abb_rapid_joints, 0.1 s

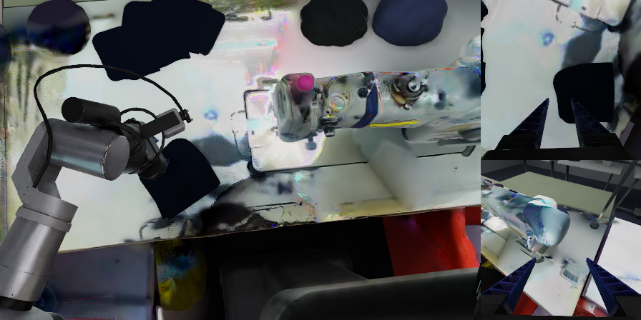R joints 63 -77 -37 -92 17 -50 -12, 260 -517 221, 73 39 -56, 50 -87 4, 103. L joints -11 65 -18 -104 73 67 135, 320 307 37, 14 -31 -94, -92 -40 0, 48. Camera 169 186 841, 14 -6 -99, -11 -99 4
T_ROB_R: MoveAbsJ [63.0,-77.1,-36.5,-91.5,17.3,-50.0,-12.0], vmax, fine, tool0;
T_ROB_R: g_MoveTo 103.4;
T_ROB_L: MoveAbsJ [-10.9,64.7,-18.0,-103.7,72.8,67.2,135.2], vmax, fine, tool0;
T_ROB_L: g_MoveTo 48.0;

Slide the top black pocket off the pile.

T_ROB_L: MoveAbsJ [-10.9,64.2,-18.4,-103.1,72.5,66.9,135.4], vmax, fine, tool0;
T_ROB_L: g_MoveTo 46.4;
